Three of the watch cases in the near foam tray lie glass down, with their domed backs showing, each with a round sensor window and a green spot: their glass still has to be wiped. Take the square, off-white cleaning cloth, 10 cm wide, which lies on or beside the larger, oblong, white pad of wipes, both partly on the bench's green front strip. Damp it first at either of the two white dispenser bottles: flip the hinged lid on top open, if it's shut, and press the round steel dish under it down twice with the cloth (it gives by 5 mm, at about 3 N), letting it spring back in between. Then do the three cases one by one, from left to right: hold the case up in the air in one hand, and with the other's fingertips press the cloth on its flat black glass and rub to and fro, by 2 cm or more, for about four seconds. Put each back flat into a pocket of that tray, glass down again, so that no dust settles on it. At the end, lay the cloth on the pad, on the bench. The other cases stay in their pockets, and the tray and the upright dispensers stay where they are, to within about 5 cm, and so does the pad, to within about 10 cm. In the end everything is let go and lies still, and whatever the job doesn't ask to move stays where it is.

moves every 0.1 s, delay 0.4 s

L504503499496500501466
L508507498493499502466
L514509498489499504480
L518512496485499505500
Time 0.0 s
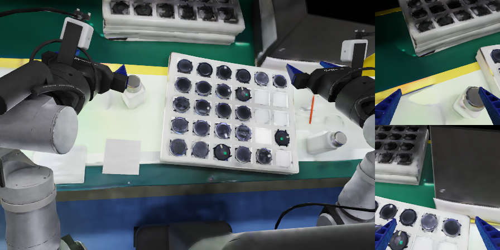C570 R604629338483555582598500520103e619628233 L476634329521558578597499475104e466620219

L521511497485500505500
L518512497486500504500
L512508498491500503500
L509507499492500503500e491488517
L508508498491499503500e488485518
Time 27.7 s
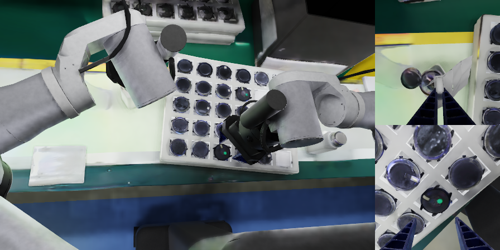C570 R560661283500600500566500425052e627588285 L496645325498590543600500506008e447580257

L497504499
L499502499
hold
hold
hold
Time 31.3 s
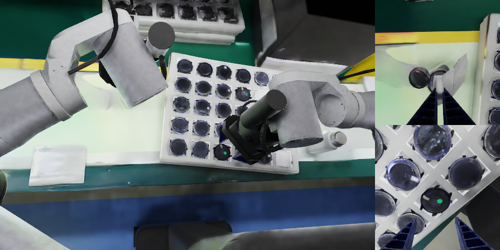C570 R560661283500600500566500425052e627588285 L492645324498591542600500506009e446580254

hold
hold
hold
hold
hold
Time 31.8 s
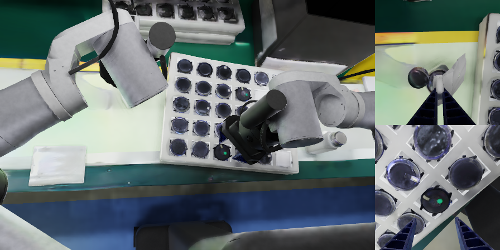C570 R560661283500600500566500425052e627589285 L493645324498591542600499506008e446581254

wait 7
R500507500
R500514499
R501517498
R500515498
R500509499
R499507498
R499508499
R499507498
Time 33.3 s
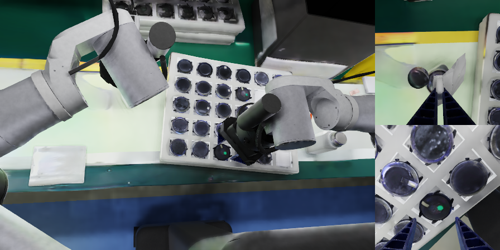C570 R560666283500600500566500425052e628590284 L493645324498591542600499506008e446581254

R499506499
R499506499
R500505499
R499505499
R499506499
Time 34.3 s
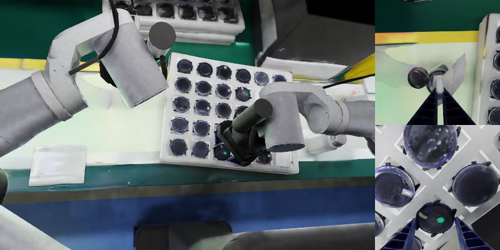C570 R560672283500600500566500425048e627593282 L493645324498591542600499506008e446581254

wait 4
R500498500 L501493499499500499492
R500495501 L502486499499501497492
R500492501 L504486500499502492492
R500490502 L507491498498502488492
R500483503501499502490 L505495496498501487492
R498476505502498504490 L506495496498502486492
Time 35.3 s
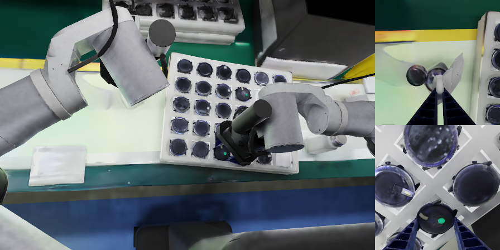C570 R560672283500600500566500425047e627593283 L494643324500591541600497505009e445580253

R495478509505496509490 L506495496497502486492
R494483511507494514490 L505495497497502487492
R495486511507493515490 L505495497497502487492
R494485510507493515490 L505495497497501486492
R493485511507494516490 L505495498497501486492
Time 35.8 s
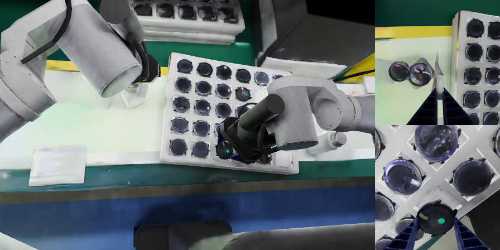C570 R558663284493600503569507428047e632590282 L499639321526589537596472499009e441578247

R493485511507494516490 L505495498497501486492
R494485511507493515490 L506495498497502486492
R494485511507493515490 L506496497497502486492e503516493
R495486511507494515490e521503478 L506496497497501486492e504518494
R495486511507494515490e519503478 L507495496497501486492
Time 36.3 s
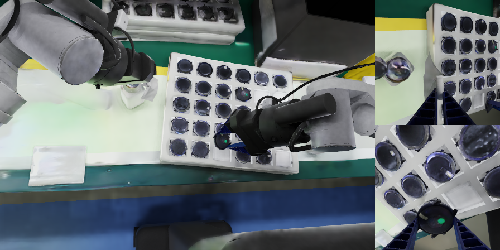C570 R554656290463592511571536440047e647588276 L504636319550581531585448496009e439580242

R495485511506494515490 L507495496497502486492
R496486513507494515490 L507496496496502486492
R496486514507495515490 L506496497496502486492
R496487513506495514490 L507495497497502486492
R496486514507494514490 L507495497497502486492
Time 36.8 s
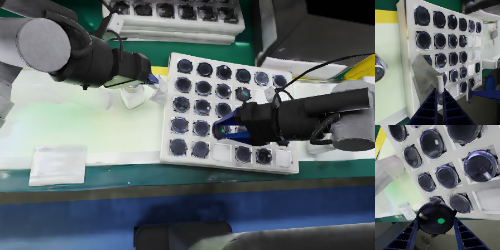C570 R550649294439578514566560455047e657587268 L509634316570567525570429494008e441586240

R496486514507495515490 L507496496496502486492
R496486514506495515490 L507495497496502486492
R495486514506494515490 L507494497497502486492
R495486515506495515490 L507493498497502486492
R496486514506495515490 L507492497496502486492
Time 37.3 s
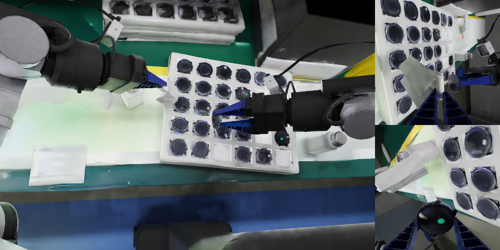C570 R546640299417555512550582472047e661589262 L514631314586547518549413494009e445594240

R496486513506494515490 L507491497497502486492
R496487513505495514490 L507492498497502487492
R499492510503498509490 L504495500498501492492
R499493508503498507490 L503496500498501494492
R498492507503497508490 L503495498498501494492
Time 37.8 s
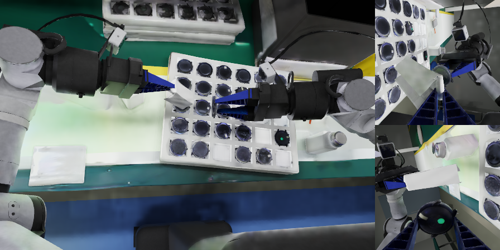C570 R542633304404528505527595488047e654602257 L518627311597523511524403497008e451601243

R498492507503497507490 L503496499499501494492
R499493507503498506490 L502497499499501495492
R499494506502499505490 L502497500499501496492
R500495505501499504490 L502498500499501496492
R499494504502498505490 L502498500499500496492
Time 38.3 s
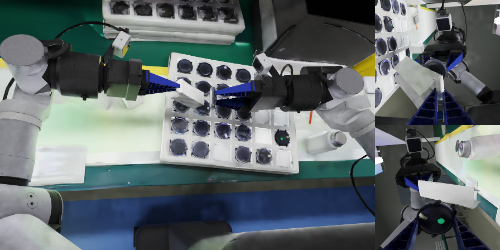C570 R540628307401511499511599495047e645609258 L521624310599509507509400499008e455605245

R499493505503498505490 L502498499498500497492
R500495504501499503490 L501499499
R501497503
R500498502
R500498502
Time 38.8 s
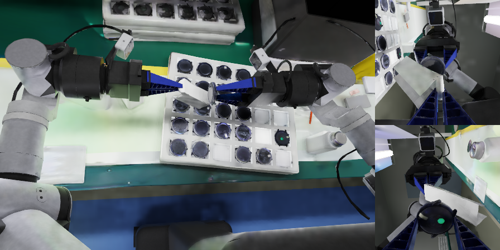C570 R539626309400501495501600500047e640610261 L522622309600501506501400500008e457606246

R501498501
R501498501
hold
hold
hold
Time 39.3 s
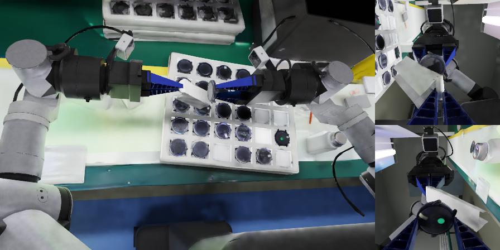C570 R539626310400501495501600499047e639611262 L522622309600501506501400500008e458607246

L514498500
L527497499
L533497498
L533499499
L526499499
L519499498
L510504499
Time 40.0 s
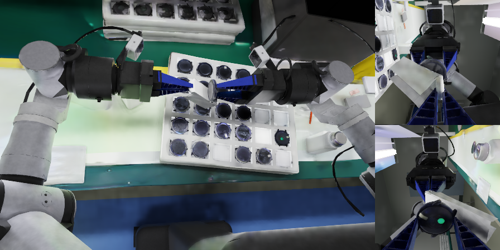C570 R539625310400500495500600500047e639611262 L531621310600501506501400501008e459608245

L505508497
R498499499 L503514497
R498499498 L503518497
R498499498 L503515497
R498499498 L503512498
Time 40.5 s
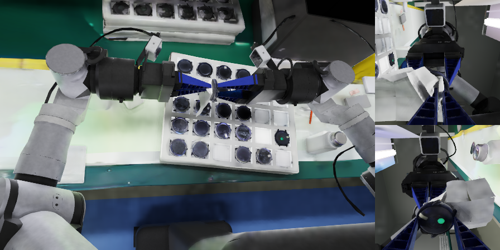C570 R540625310400501495501600500047e639610262 L538623311600500507500400501008e462611246

R498499499 L503499499
R498499499 L503487499
R497499498 L502480498
R497501498 L502478498
R497501498 L503480499502501498492
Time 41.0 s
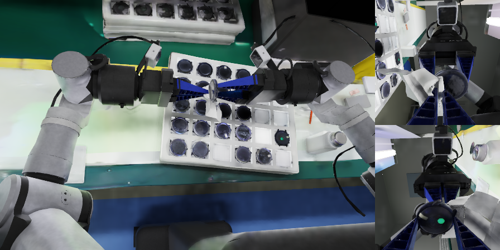C570 R540625310400501495501600500047e639610262 L538629310600501507501400502008e464612246

R497502498 L503482499502501498492
R498503498 L503494499502501498492
R498504498 L503505498502502498492
R498504498 L503512498
R498502498 L503516498
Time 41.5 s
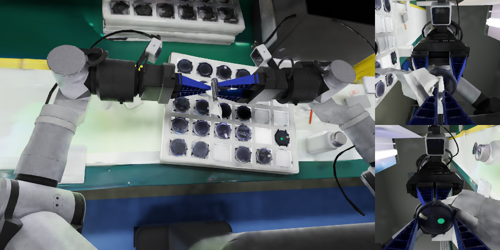C570 R540624311400499495499600500047e639610262 L538623310600502507502400502008e462611246

R498500498 L503515498
R497499498 L503513498
R497499498 L503500499
R497499498 L503487499
R498499498 L502480498
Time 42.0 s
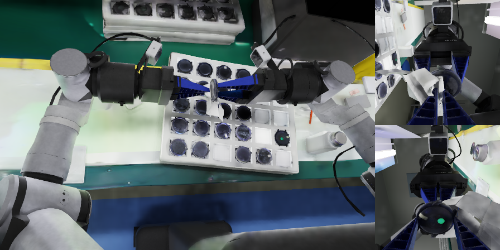C570 R540625311400501495501600500047e639610262 L538627310600500506500400500008e464611246

R497501498 L503477498e498501496
R497501498 L503480499e500501497
R497502498 L503482499
R498503498 L503495498
R498504498 L503505498
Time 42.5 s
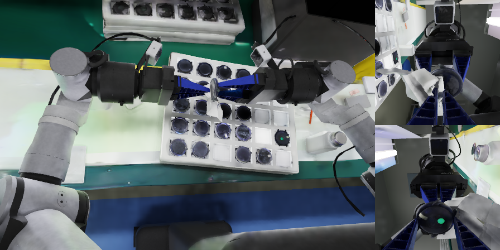C570 R540625311400500495500600500047e639610262 L538624310600502506502400502008e463611246

R498504498 L503512498
R498502498 L503516498
R498500499 L503516498
R498499499 L503513499
R497499498 L502499499
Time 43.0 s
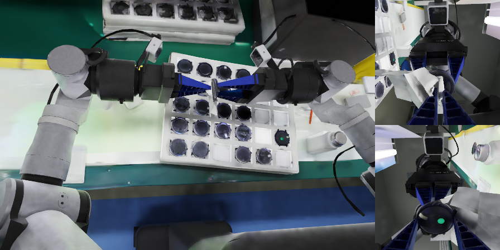C570 R540625310400500495500600500047e639610262 L538624310600500506500400500008e464612246

R497499498 L502487499
R497499498 L502480499
R498500499 L503477499
R498501498 L503479499
R498502498 L503482499
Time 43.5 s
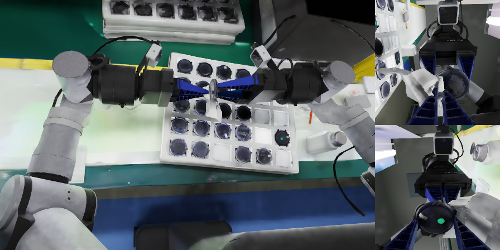C570 R540625311400500495500600500047e639610262 L538628310600501506500400501008e465613247

R498504499 L503494498
R498505499 L503506498
R498505499 L503513498
R498501499 L503516498
R498499499 L503515498
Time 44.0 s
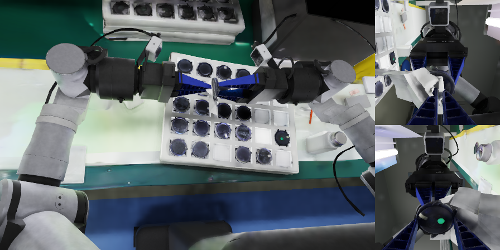C570 R539624310400499495499600500047e639610262 L538622310600501507501400501008e463612246

R498499498 L503513498
R498499498 L503499498
R498499499 L503487499
R498499499 L503480499
R498501499 L503478499
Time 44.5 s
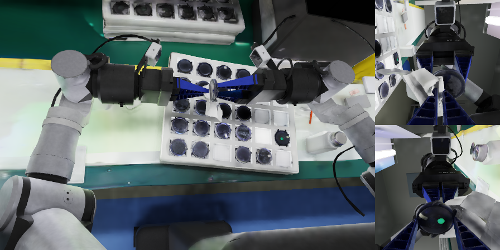C570 R540625311400501495501600500047e639610262 L538628310600500506500400500008e465613246

R498502498 L503480499
R498502498 L503482499
R498503498 L503486498e502502499
R498504499 L503490498e504503499
R499505499 L504492498
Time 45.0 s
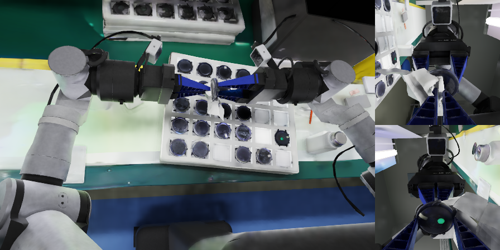C570 R540624311400500495500600500047e639610262 L538624310600501506501400502008e464612246

R499506499 L504492498
R499506499 L504492498
R499506499 L504493498
R499506499 L504493498
R499506499 L504493498
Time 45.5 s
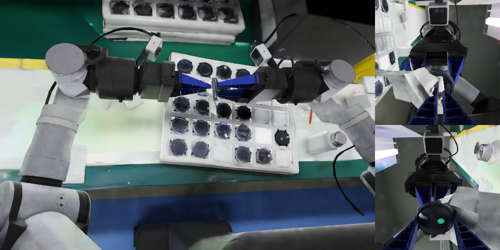C570 R539623310400499495499600500047e639610262 L538622310600502507502400501008e464612245

R499505499 L504493498
R499505499 L504493498
R499505499 L503493498
R499505499 L503493498
R499505499 L503493498
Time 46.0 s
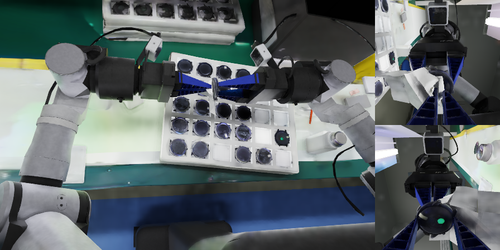C570 R539624310400499495499600500047e639610262 L538622310600502506502400501008e464612245

R499505499 L502501498
R499505499 L501509498
R499504499 L502515499
R499502500 L502519499
L502518499
L502515499
L502498499
L502484499
L501476500
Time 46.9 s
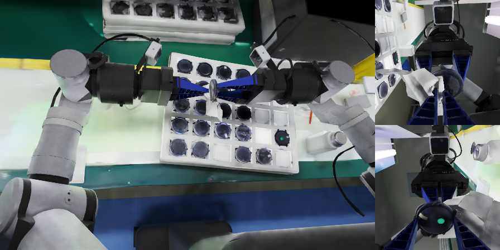C570 R539625310400501495501600500047e639611262 L538629310600500506500400500008e466613246

R500503499 L502473500
R499504498 L503475500
R499504498 L502481499
R500505499 L503496498
R500506500 L503508498
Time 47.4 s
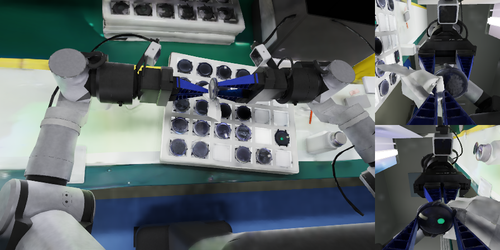C570 R539624311400499495499600500047e639611262 L538626310600501506501400502008e465613246

R500506500 L503516499
L503519499
L503518499
L502514499
L502499498
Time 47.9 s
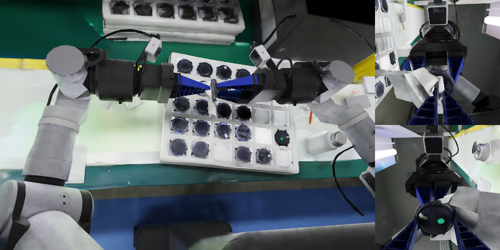C570 R539625310400500495500600500047e639611262 L538625310600500506500400500008e465613246

L502485499
L502477499
L503474500
R500502499 L503476499
R500503499 L502481499
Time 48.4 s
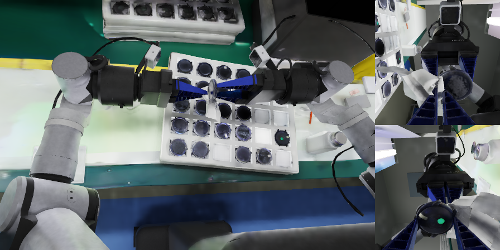C570 R539625310400500495500600500047e639611262 L538629310600501506500400502008e466613247

R500503499 L503495498e505504499
R500505500 L503508499e510506501
R500505500 L503515499
L503519499
L503518498
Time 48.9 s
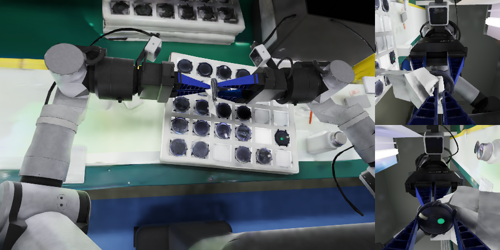C570 R539624310400499495499600500047e639611262 L537622310600501506501400501008e464612245

L503515498
L503499499
L503485499
L502477499
R500503499 L502474499
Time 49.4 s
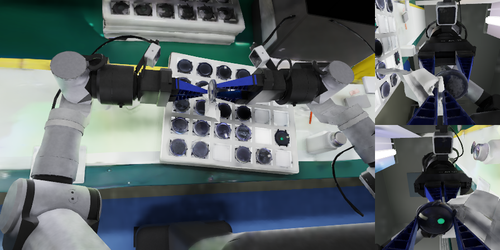C570 R539625310400500495500600500047e639611262 L538630310600500506500400500008e467614246

R500504499 L503475500
R500504499 L503481500
R500504499 L503496498
R500505500 L503506498
R500505500 L503507499
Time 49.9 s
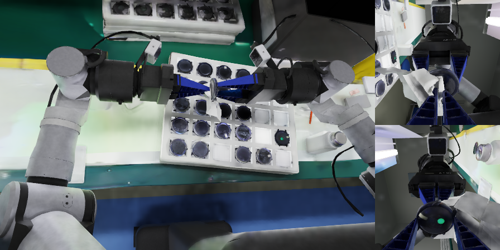C570 R539624310400499495499600500047e639611262 L537623310600501506501400502008e466613245

R500502500 L503509499
L503510498
L503511498
L503509498
L503506499
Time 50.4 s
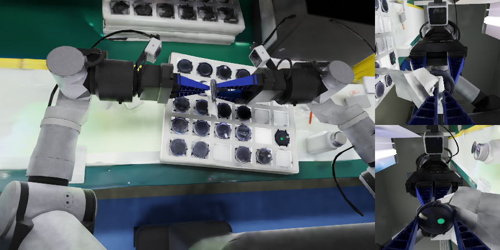C570 R539625310400500495500600500047e639611262 L537624310600500506500400500008e466613246

L503506499
L503507499
L503507498
L503506498
L503505498
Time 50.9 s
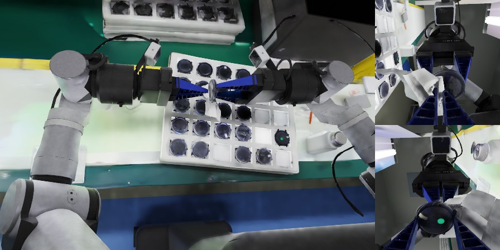C570 R539625310400501495501600500047e639611262 L537628310600500506500400500008e467614246

L503502499
L502500499
hold
hold
hold
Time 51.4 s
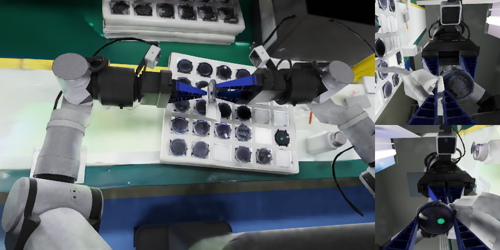C570 R539625310400500495500600500047e639611262 L538631310600500506500400501008e468614247

hold
hold
hold
hold
hold
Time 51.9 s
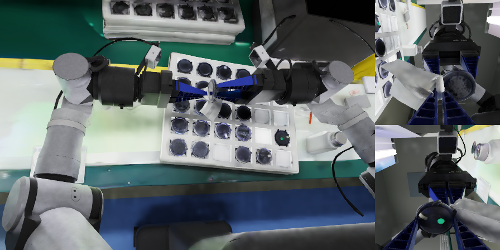C570 R539625310400500495500600500047e638611262 L538631310600500506500400500008e468614247

hold
hold
hold
hold
hold
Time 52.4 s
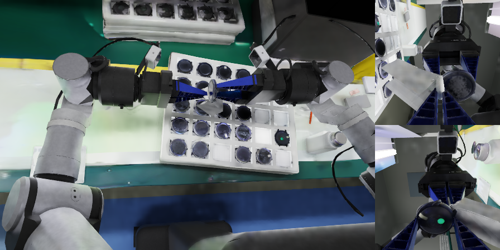C570 R539625310400500495500600500047e638611262 L538631310600500506500400500008e468614247

hold
R502503498499502497490 L493495500
R504506495497503493490 L484491500
R506511492496504489490 L473486501
R507512492495506487490 L467484502
R506509492496505490490 L473488502
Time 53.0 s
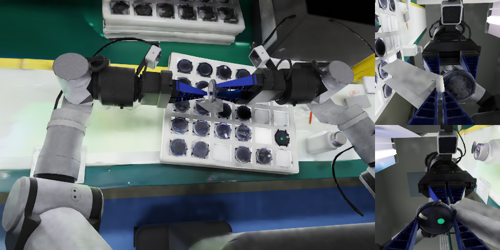C570 R539625310400501495501600499047e640610261 L538630310600500505500400500008e468614247

R507510491496505489490 L478491502
R508514491494506486490 L480491502
R508514488494506485490 L486494503
R508513488494507484490 L494498502
R508512488494506484490 L497499501e492494499
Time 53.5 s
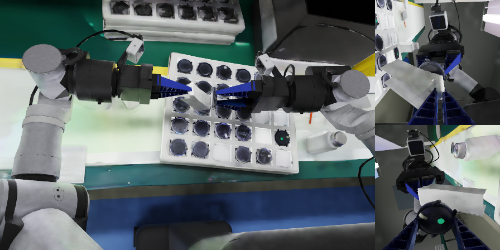C570 R541630307402522505521597489047e651604258 L526624309600499504499400500008e462610247

R508512488494506484490 L497499501e492494499
R508512489494506484490 L498502500
R508511489495506485490e503479512
R508511490495506485490e499489510
R508512489494506485490
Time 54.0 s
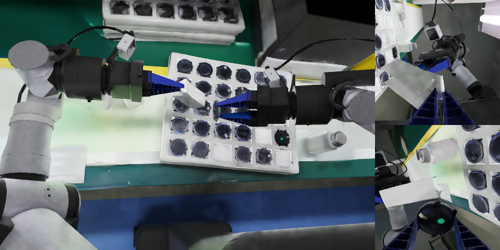C570 R545637302413547512543586474047e660593260 L523622309600499505499400500008e460608247

R508511491494506484490
R507511490494506484490
R507511491495507485490 Le494495500
R508512491494507485490 Le494494500
R508511491494506485490
